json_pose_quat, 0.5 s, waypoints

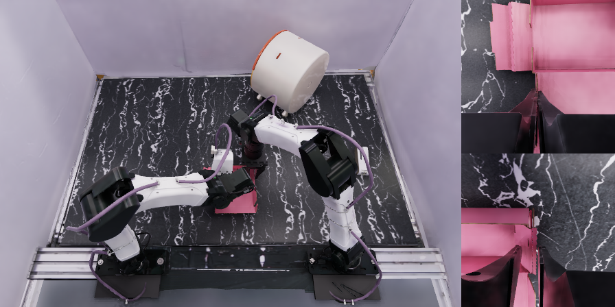R 285 -52 31, 7 0 -100, 2 -100 1, 19. L 213 62 56, 66 7 -75, -1 -99 -10, 1. Camera -194 11 966, 51 1 -86, 0 -100 -1
{"right": {"position": [0.285, -0.052, 0.031], "rotation": [0.002, 0.999, 0.012, 0.035], "gripper": 0.019}, "left": {"position": [0.213, 0.062, 0.056], "rotation": [0.048, -0.934, 0.021, -0.353], "gripper": 0.001}}

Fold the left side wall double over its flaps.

{"right": {"position": [0.285, -0.050, 0.031], "rotation": [0.001, 0.999, 0.013, 0.036], "gripper": 0.015}, "left": {"gripper": 0.000}}
